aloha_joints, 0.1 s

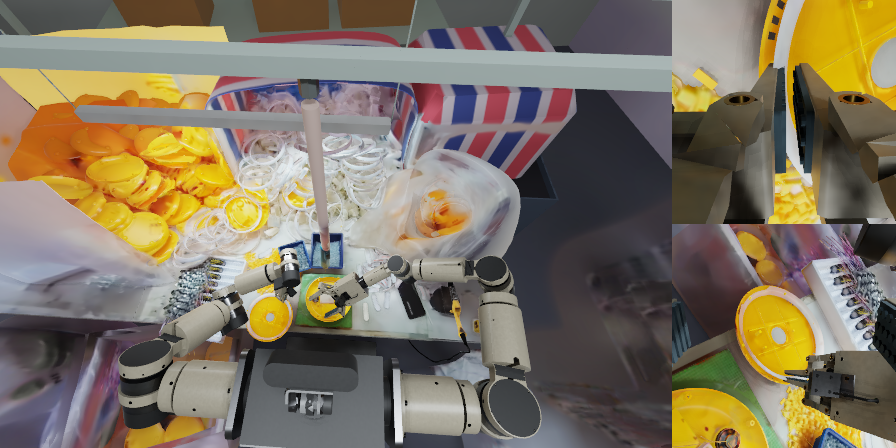R joints -5 82 146 84 -7 30 -149, 246 36 240, -35 78 -52, 51 62 59, 76. L joints -129 -107 154 -78 -41 122 49, 319 198 36, -24 18 -95, -78 55 30, 4. Camera 33 -43 1219, 48 3 -88, 6 -100 0
[-2.247, -1.863, 2.694, -1.357, -0.712, 2.126, 0.851, 0.05, -0.088, 1.432, 2.557, 1.465, -0.120, 0.525, -2.602, 1.00]

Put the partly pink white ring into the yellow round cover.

[-2.240, -1.855, 2.697, -1.381, -0.709, 2.130, 0.843, 0.22, -0.088, 1.432, 2.557, 1.465, -0.120, 0.525, -2.602, 1.00]
